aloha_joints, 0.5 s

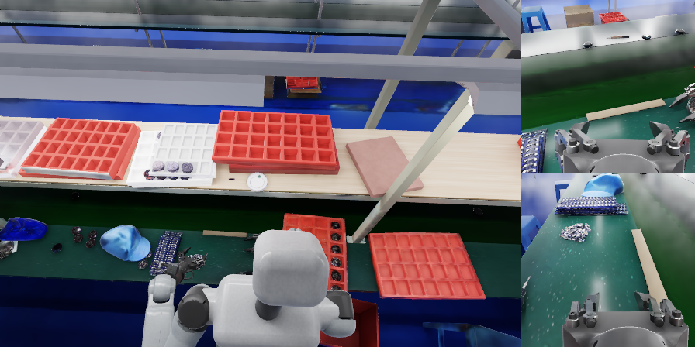R joints 124 -84 -167 85 -24 -10 -73, 387 117 33, 3 83 -55, 100 -3 0, 54. L joints 118 -68 -71 -135 -24 34 32, 288 328 200, 75 -24 -61, -29 -96 2, 89. Camera -129 22 1470, 57 2 -82, 4 -100 1
[2.051, -1.186, -1.247, -2.364, -0.410, 0.587, 0.565, 1.00, 2.157, -1.457, -2.906, 1.487, -0.424, -0.169, -1.272, 0.61]

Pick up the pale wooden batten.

[2.051, -1.186, -1.247, -2.364, -0.410, 0.587, 0.565, 1.00, 2.348, -1.542, -2.865, 1.217, -0.430, -0.084, -1.281, 0.60]
